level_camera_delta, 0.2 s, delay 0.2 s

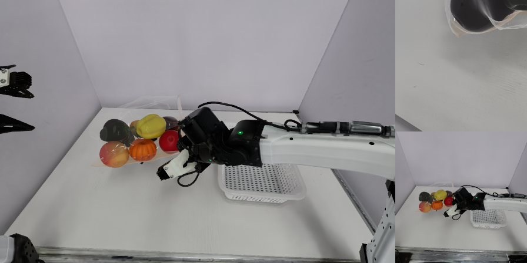R -33 396 374, -44 64 62, 54 75 -39, 17. L -418 261 374, 41 73 54, 34 43 -84, 94. Camera 591, 1 66 76, 100 -1 0

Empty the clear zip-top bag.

R499507502501501499483 L500500500500500500501
